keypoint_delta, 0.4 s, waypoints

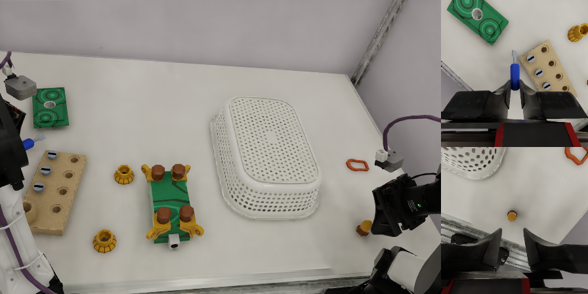R 486 658 477, -26 87 42, 83 -2 55, 53. L -307 664 563, 38 74 56, 85 -4 -52, 20. Camera 731, 14 71 69, 98 -19 0

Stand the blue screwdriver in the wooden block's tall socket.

R500500500496500498504500502 L547357482406559432446552417
